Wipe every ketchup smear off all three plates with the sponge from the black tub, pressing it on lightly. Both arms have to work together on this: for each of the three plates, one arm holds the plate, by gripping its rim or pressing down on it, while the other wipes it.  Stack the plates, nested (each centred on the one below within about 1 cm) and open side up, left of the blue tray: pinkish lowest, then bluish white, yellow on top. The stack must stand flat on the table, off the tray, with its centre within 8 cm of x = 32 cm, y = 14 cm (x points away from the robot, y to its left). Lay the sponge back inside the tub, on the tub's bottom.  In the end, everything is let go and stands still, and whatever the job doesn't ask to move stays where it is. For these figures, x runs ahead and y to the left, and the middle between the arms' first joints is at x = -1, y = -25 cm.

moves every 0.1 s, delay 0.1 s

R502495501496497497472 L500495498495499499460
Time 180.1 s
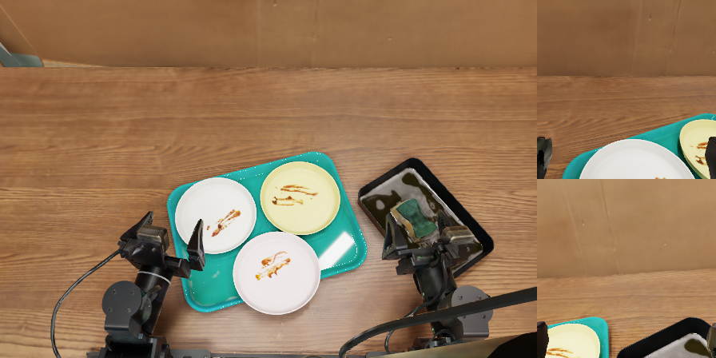C564 R564675317487501599598515513094 L456680318522506597597491478094

R504490503492494494472 L499490495490498499460
R505491506485489491486 L501488493483499497460
R502488507483483489500 L504485493481500496472
R500494509480479488500 L509493493477502494483
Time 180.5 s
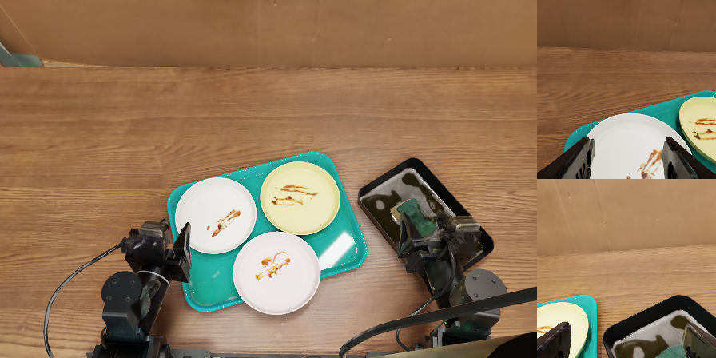C564 R569679319487520597598514510067 L456683316522526594597487481037

R498496510480476488500 L513497493474503493500
R501494512482477486500 L513496494474503493500
R506493515483478484500 L512496495474502493500
R509495517484478483500 L512497495474502493500
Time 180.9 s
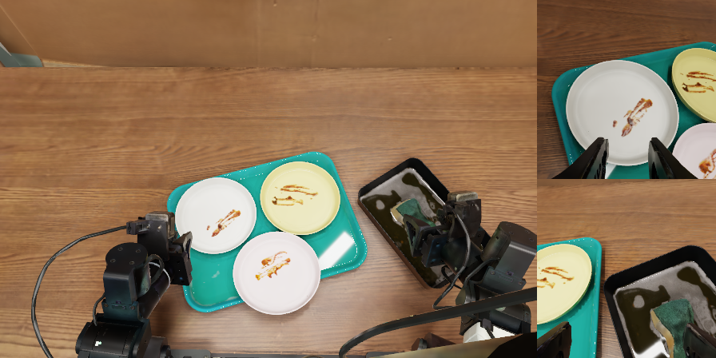C564 R571685320472554579596517523066 L458688312524557578597479486027

R511497519484478482500 L514498495474502492500
R513500518483479482500 L514498496474502491500
R516500518482481482500 L514498497474502491500
R514502516482481482500 L514499498474502491500
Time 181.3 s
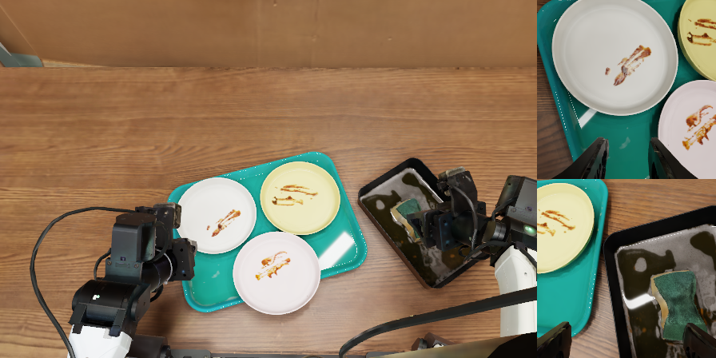C564 R573689322463578551591519536066 L461692307527581551596471494027

R513503515482482483500 L514499499474502491500
R515519511488488487500 L512499500474502492500
R517535509495493491500 L511498502474502492500
R513535505499497495500 L510499504475502492500
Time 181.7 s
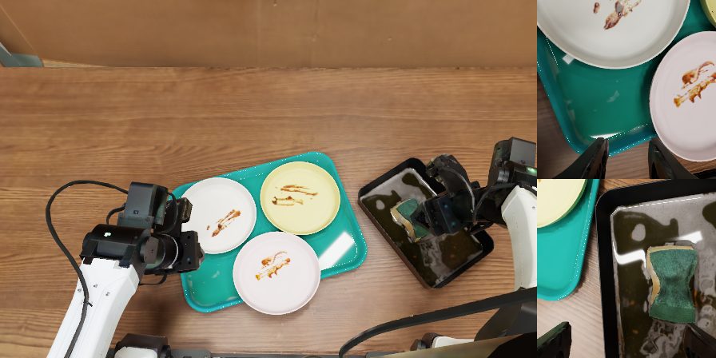C564 R577695325467591526587519546066 L464697303531594515594468505027

R506532500498498498500 L510497506478502492500
R501518500 L515511499485501493500
R498508502 L520526491492501495500
R498502503 L519528489496500496500
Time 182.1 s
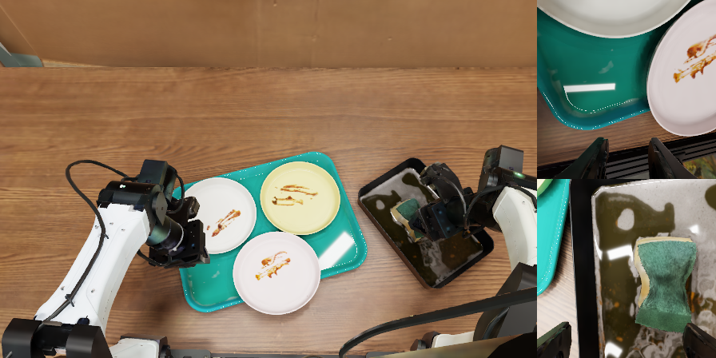C564 R578704325468592523586518547066 L466701302535593490593466512027

R500501503 L516525488496499497500
R499500503 L511513496498498498500
R499500503 L508505498498498498500
R499500503 L506501500
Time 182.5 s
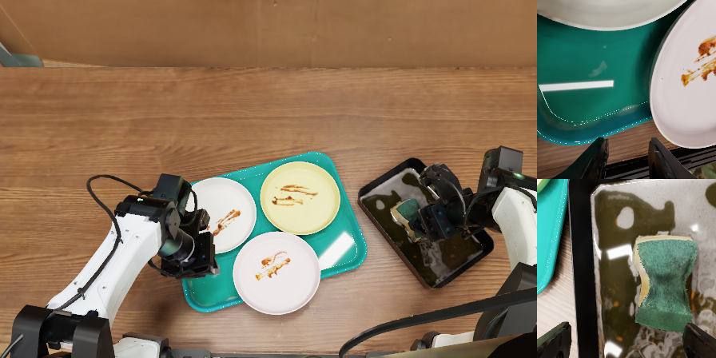C564 R578704325468592523586518547066 L470708299536593488593466512027

R499500503 L505500501
R499500503 L505500501
R499500502 L505500501
R499500502 L504500501
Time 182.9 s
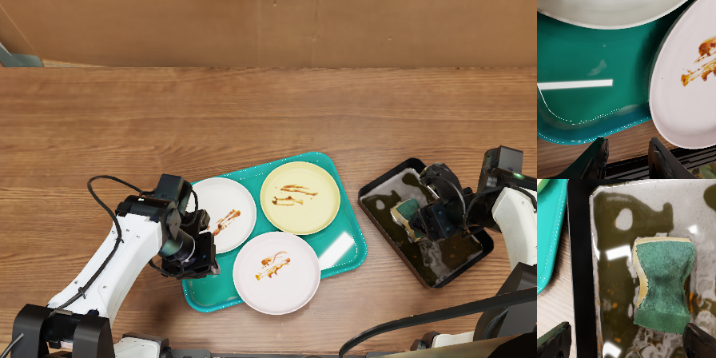C564 R578704325469592524586517548066 L470708299536593488593466513027

L504500501
L504500501
L504500501
L503500501
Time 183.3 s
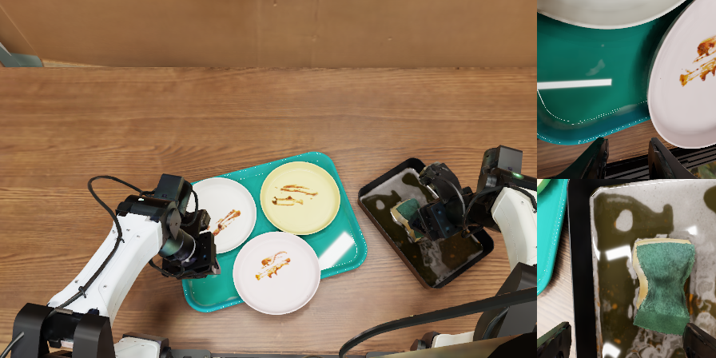C564 R578704325469592524586517548066 L470708299537592487593465514027

L503500500
L503500501
L503500501
L503500501
L503500501
L503500501
L502500500
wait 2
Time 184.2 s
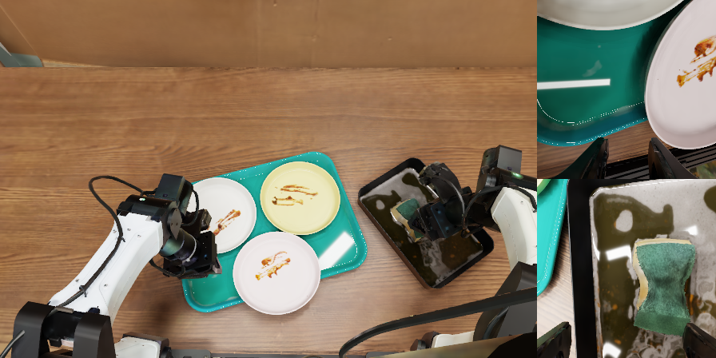C564 R578704325469592524586517548066 L471708299537592487592464514027

hold
R504511505500502500500 L508509502
R507523509500504500500 L515517503
R509535508498506501500 L518524501
R510540505496507502500 L518526499497499501500
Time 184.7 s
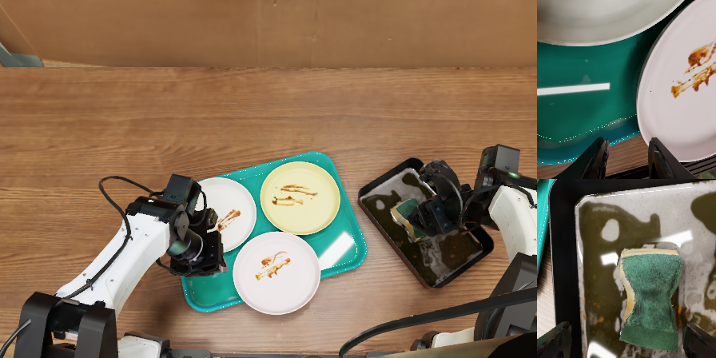C564 R580708329470591527587515547066 L474712301538592489592463511027

R509536502496506501500 L514523498497498502500
R508531500497505501500 L511520497497498502500
R506524497498504501500 L506515497498497502500
R505519495498503501500 L503513497499498502500
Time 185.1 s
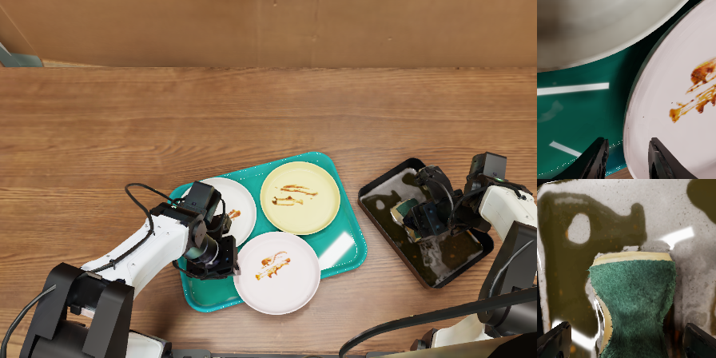C564 R581720332470592527589516544066 L480719301538592488592463511027

R504514494498502500500 L501510498
R503512495 L500509498
R504511496 L498506499
R503512495 L497504499
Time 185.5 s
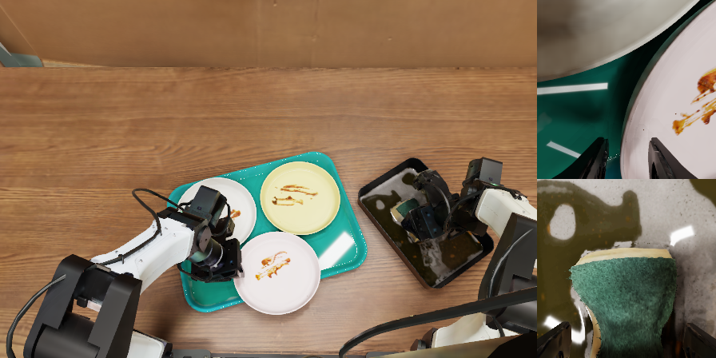C564 R582724332470592527589516543066 L481722300538592488592464513027

R503512495 L498502500
R503512495 L499501500499499501500
R502511493497502501464 L498501500
R501511491496502501465
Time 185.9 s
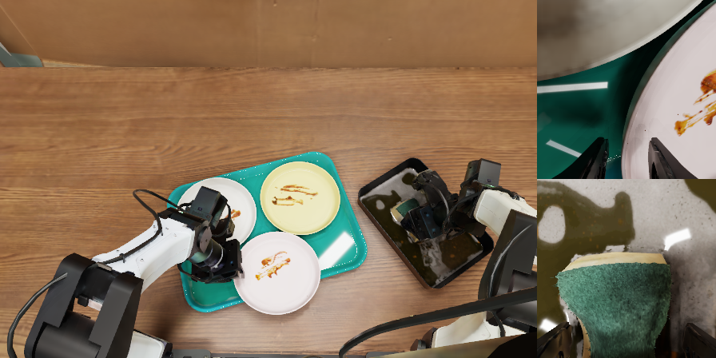C564 R582725333470591529589515543057 L481722300538592488592464513027

R502509490496502501483
R504509490496502500493
R504509490496502499493
R504509490496502499493
R504509490496502499490
R504509490496502499490
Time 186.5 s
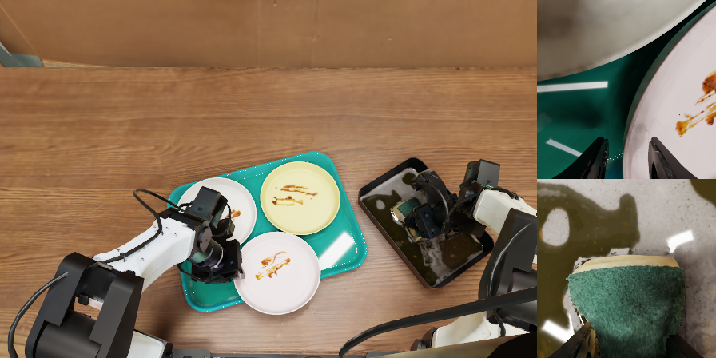C564 R581726333469591529589516543038 L481723300538592487592464514027

R504509490496502499490
R504509490496502499490
R506485497499502498490 L500500501501500500474
R508462505502502498490 L500500501501500500474
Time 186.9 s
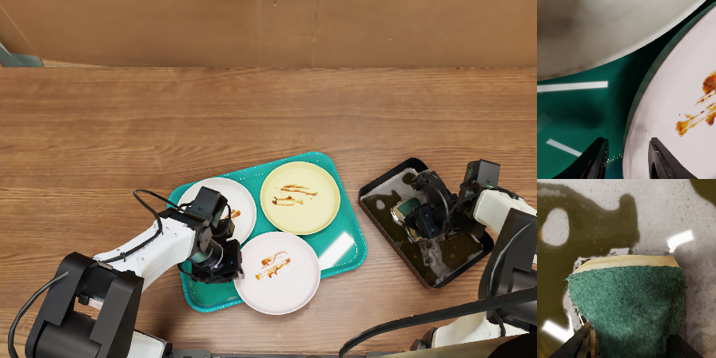C564 R581726333469591528589516543038 L481723300538592487592464514017

R502437504503501497490 L499500500500500501493
R496418509507500496490
R473432497505504496490
R449457481500507496490
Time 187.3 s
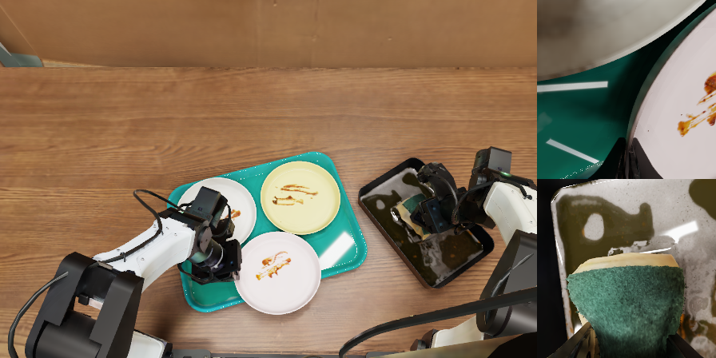C564 R579711331470592525589517542038 L481723300538592487592464514003

R434481471495511498490
R434494467493516498490
R436498469492519497490
R438497472493521497490
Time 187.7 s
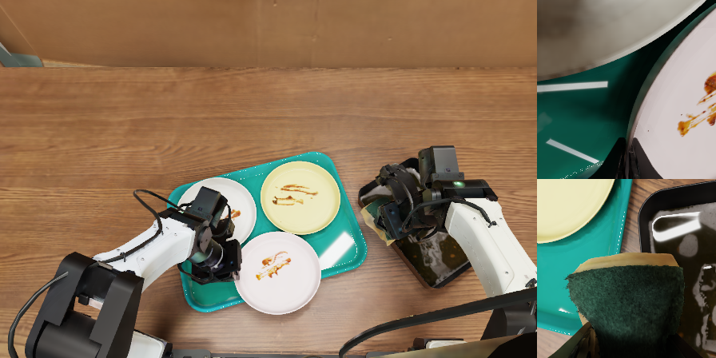C564 R555704323474594522590516541038 L481723300538592487592464514003

R437494478494522497504
R435491481495523497500
R435491484495523497490
R435492486496524496490
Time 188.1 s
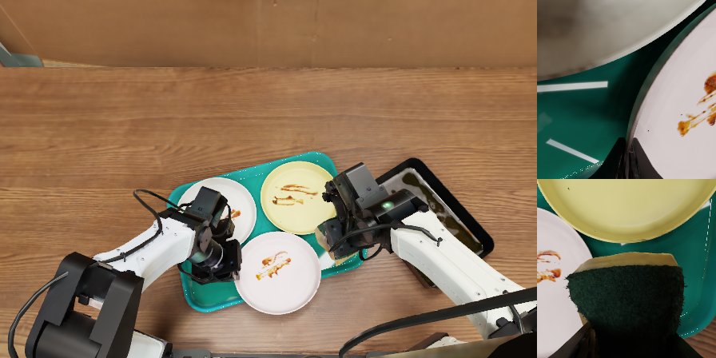C564 R529704314479597515594515532038 L481723300538592487592464514003

R445501488498521498490
R451507492501518500504
R470516494501514499500
R482521495501510498490
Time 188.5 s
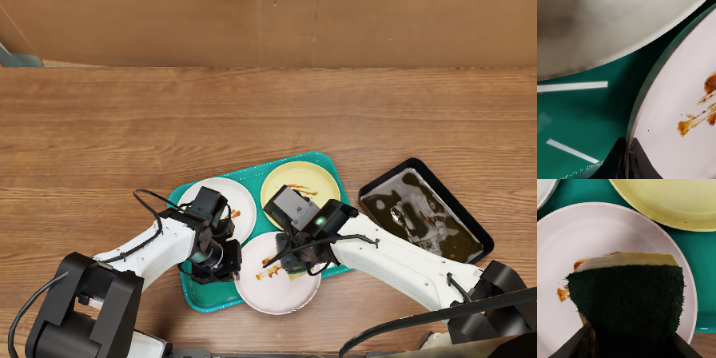C564 R510708307485598512597513519038 L481723300538592487592464514003

R494514499501507498490
R502508500501505497504
R506503501501504497500
R505502502501502498490
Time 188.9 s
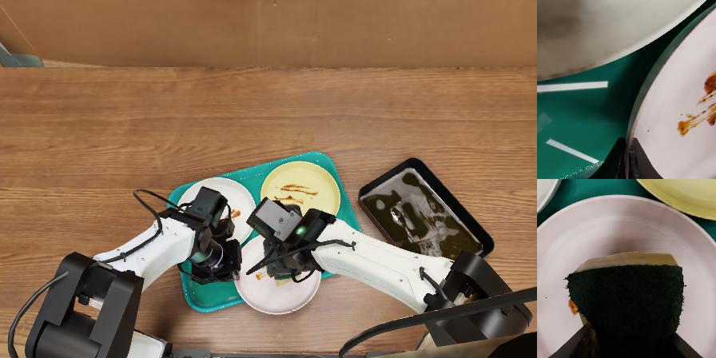C564 R506712306486598512598513513038 L481723300537592487592464514003

R505501501
R505501501501501498504
R505501502
R505501501
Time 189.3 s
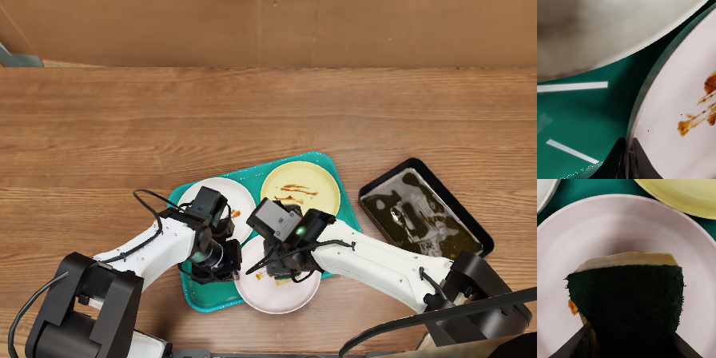C564 R506712306486598512598513512038 L481723300537592487592464514003

R505501501501501498490
R505501501
R505501501501500498504
R505501501
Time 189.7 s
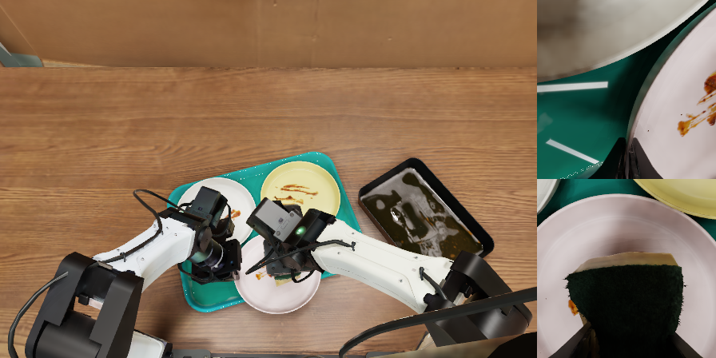C564 R506712306486598512599513512038 L481723300537592487592464514003

R505501501
R505501502501500498490
R505501502
R505501501501500498504
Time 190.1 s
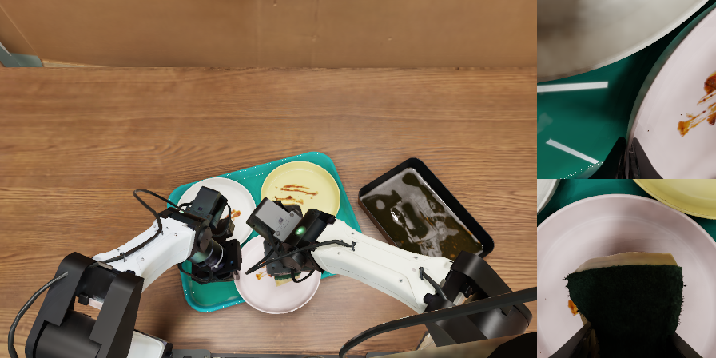C564 R506712306486598512599513512037 L481723300537592487592464514003

R505501501
R505501501
R505501501
R504501501
R504500501
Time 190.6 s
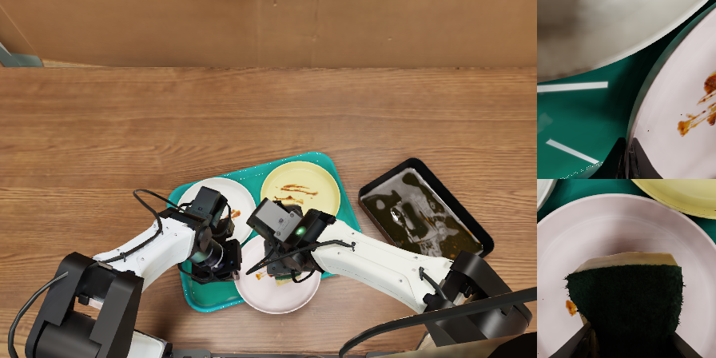C564 R506712306487598513599512511037 L481723300537592487592464514003

R502500501
R502500501
R502500501
R502500501
R502500501
hold
R503509502499500501500
R504518503498501503500
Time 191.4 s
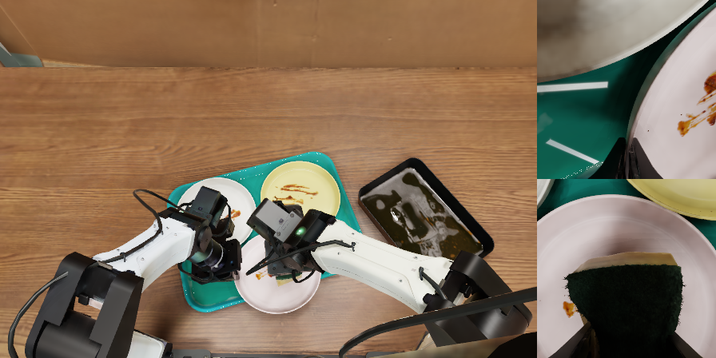C564 R507713306487598513599511511037 L481723300537592487592464514003

R504524502498500503500
R505526501497500503500
R502523500497499503500
R501519500498499503500
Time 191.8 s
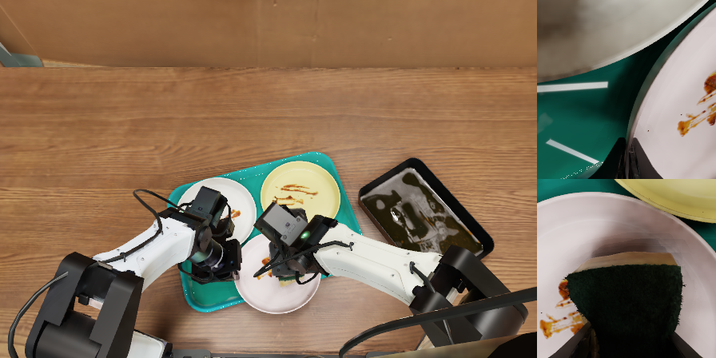C564 R509720307485598513599513511037 L481723300537592487592464514003

R500516500498499503500
R501517499497500502500
R500516498495500504500
R499514499493499505500
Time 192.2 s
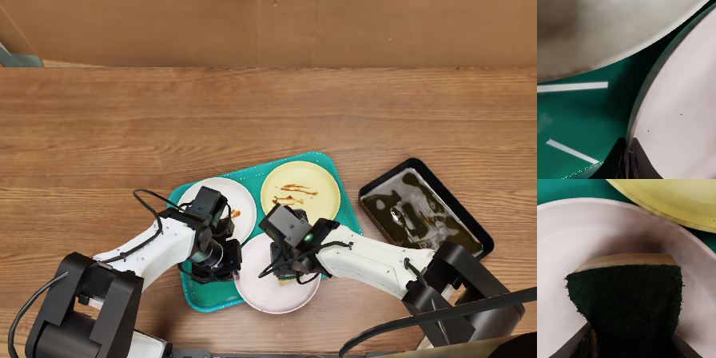C564 R508723308481597515598518511037 L481723300537592488592465514003

R485508494494499507500
R471503490495499507500
R469503484497500503500
R465502477498499500500
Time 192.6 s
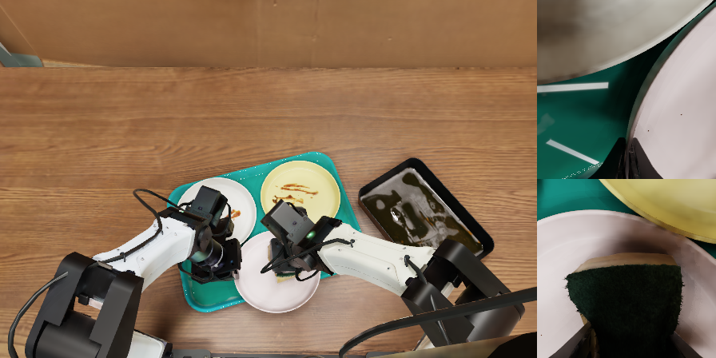C564 R506723310478596516597521509037 L481722300537592488593465514003

R470502473498499498500
R479501473498500496500
R492501481499501494500
R501501489500501493500
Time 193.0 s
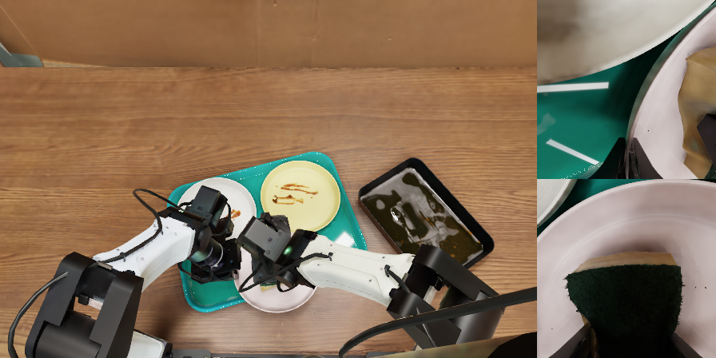C564 R498722305481596519598517512037 L481722300537592488593465514003

R518504498499501493500
R532507505499501492500
R535508511498500496500
R536509515496500499500
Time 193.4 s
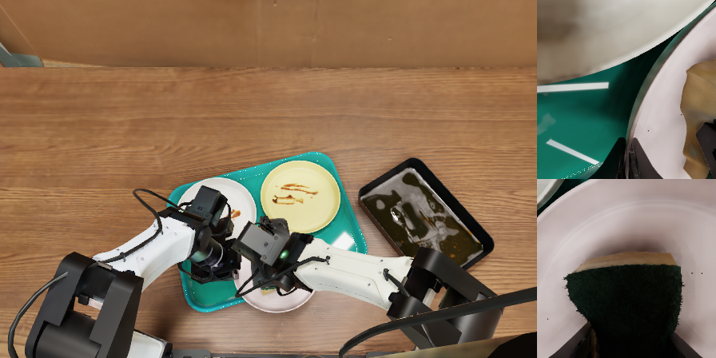C564 R500722304483597519598515512037 L481722300537592488593465514003

R528510512495499501500
R517509506494498503500
R510510501494498504500
R507510500493499504500
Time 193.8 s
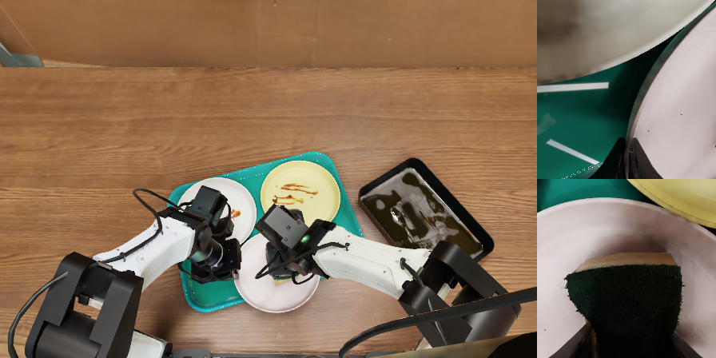C564 R506723309479597515597520511037 L481722300537592488593465514003

R491507494494499505500
R476503490496499505500
R473503484497500502500
R472503478498501498500
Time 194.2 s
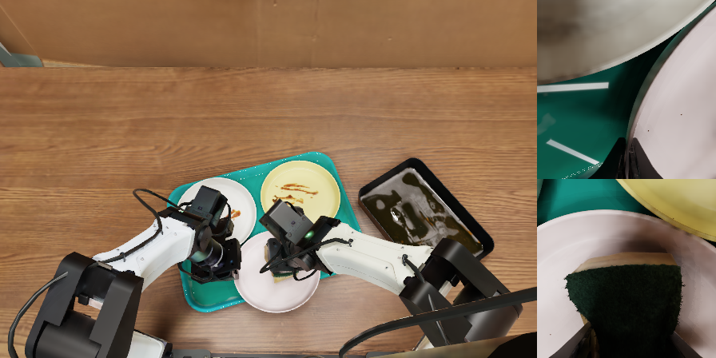C564 R504723310475596515597523511037 L481722300537592488593465514003

R476502474499501496500
R481501474499501495500
R489481486497501498500
R494461499496501502500
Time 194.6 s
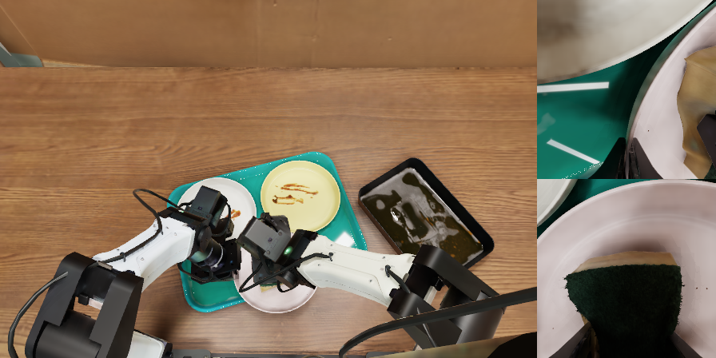C564 R498722305481597518598517512037 L481723300537592488593465514003

R495444518498498506500
R491430533502495510500
R483440554508484514500
R479459562511473514500
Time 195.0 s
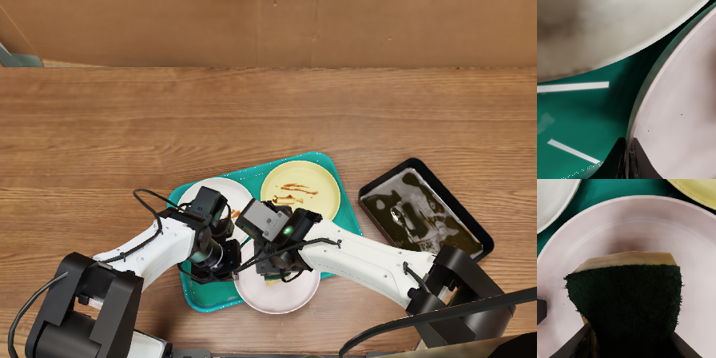C564 R501710308483598512598516511037 L481723300537592487593465513003

R482475566512465512500
R481483568512460511500
R482486561511459511500
R481484555511458511500
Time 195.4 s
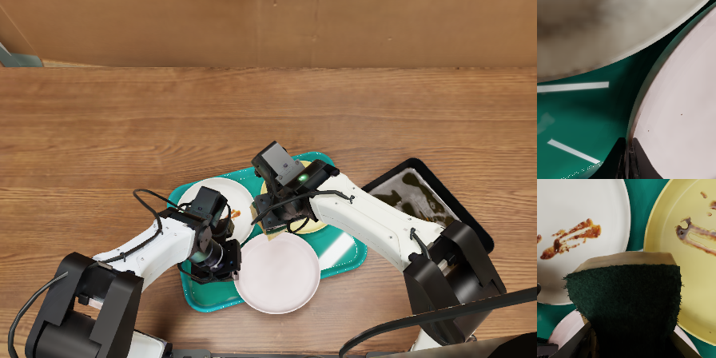C564 R499704331470594516590522538037 L481723300537592487593465513003

R481487548509467510500 L503480504503500499498
R482491543507475509500 L506459508506500498498
R485497534504484507500 L490445514509497498498
R487499529503490506500 L476440523513495498498
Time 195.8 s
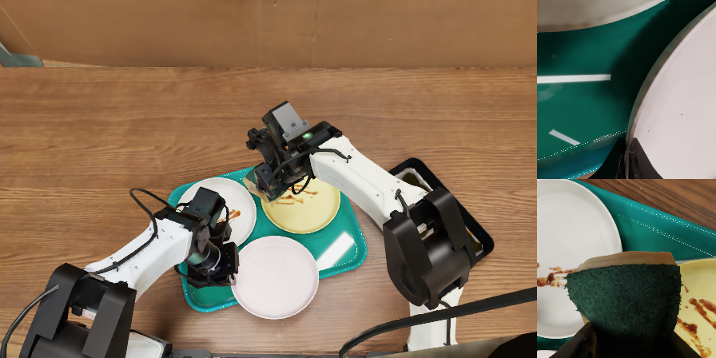C564 R497704347461591513574523563037 L479717297536592485593466515003

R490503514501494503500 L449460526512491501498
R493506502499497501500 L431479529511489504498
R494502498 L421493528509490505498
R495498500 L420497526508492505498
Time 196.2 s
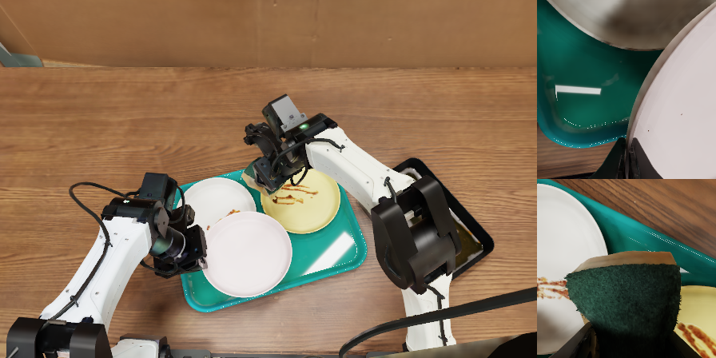C564 R496708351460591511571523566037 L463707303536593496589466530003

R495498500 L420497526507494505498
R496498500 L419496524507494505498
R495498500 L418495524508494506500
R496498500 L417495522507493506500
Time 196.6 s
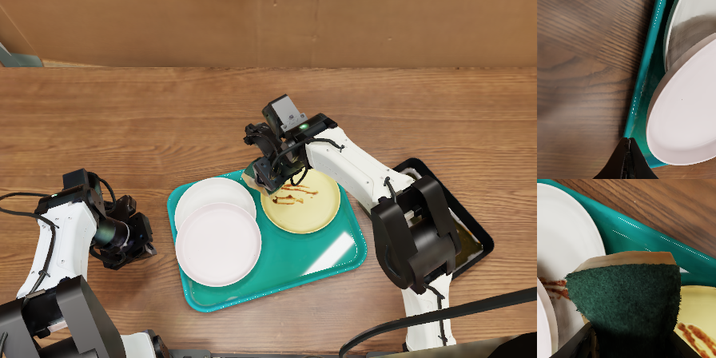C564 R496708351460591511571523566037 L437707311534594506583467544000

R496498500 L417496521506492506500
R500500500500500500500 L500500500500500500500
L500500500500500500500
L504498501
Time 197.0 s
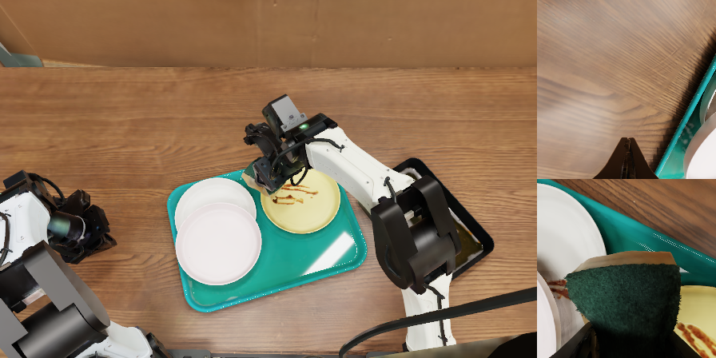C564 R496708352461591512571522566037 L421708314532594510580468551000

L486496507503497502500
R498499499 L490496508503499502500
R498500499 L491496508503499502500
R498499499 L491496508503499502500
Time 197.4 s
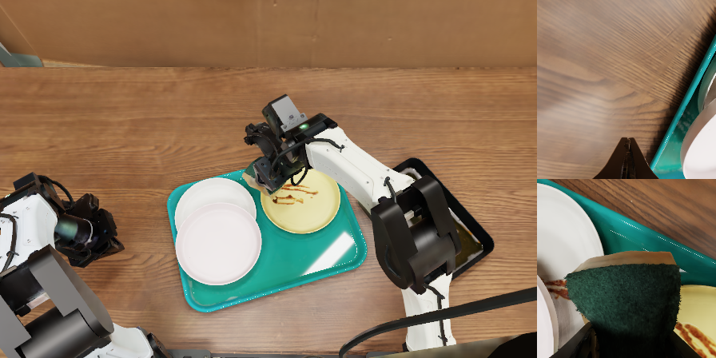C564 R497708352461591512572522566037 L423708313533594509580468551000

R498499499 L503490506505501503526
R498499499 L516484503508503504526
R498500499 L534480497509505504516
R498499499 L548479493509507504500
R498499499 L548487495508507502500
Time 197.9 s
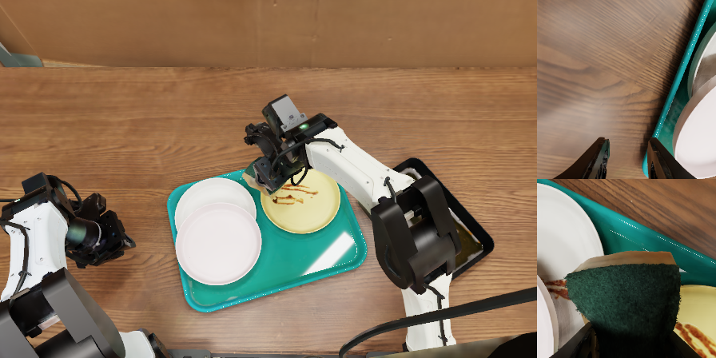C564 R497708352461591512572522566037 L429704311530595512583468546026

R498499499 L543493497507505501500
R498499499 L530503501505502500500
R498499499 L519509504
R498500499 L510509504500498499500
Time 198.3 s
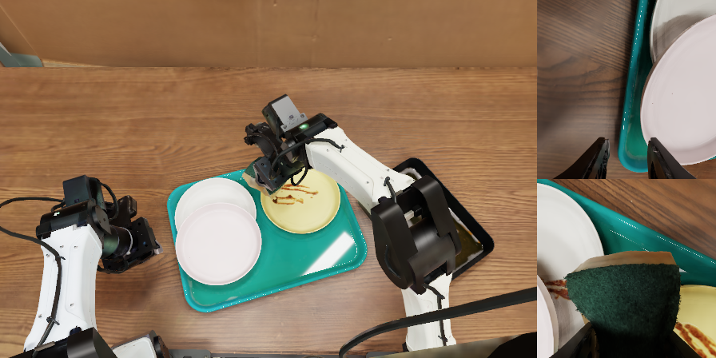C564 R497708352461591512572522566037 L442703308528595516587467538026

R498499499 L507506502498499498500
L504502503
L502502503
L502500504
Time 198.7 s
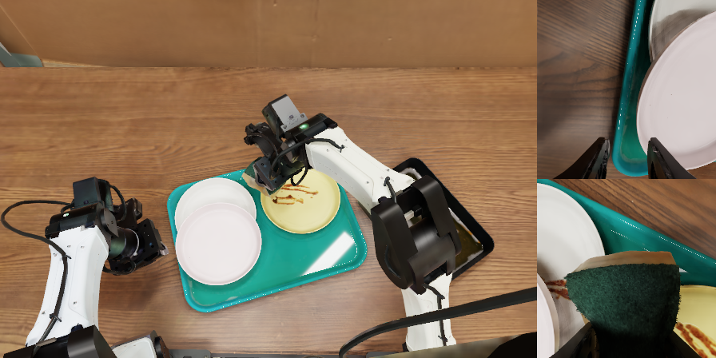C564 R496708352461591512572522566037 L444705308529595515586467540026

L502500504
L502500504
L502500504
L502500504
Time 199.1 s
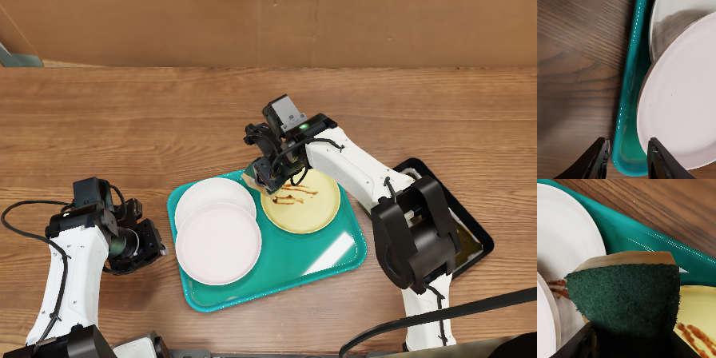C564 R496708351460591511571523566037 L444705308529595514586467540026

L501500504
L501499503
L501499502
L501499502
